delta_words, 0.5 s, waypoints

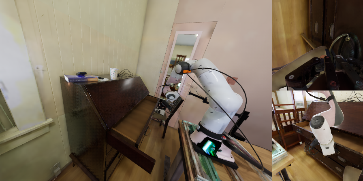R 413 542 956, -44 87 20, -79 -49 37, 5. Camera 438, 5 32 95, 99 -16 0

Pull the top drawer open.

R right 6 up 12 near 4 tipaway 1 open 19
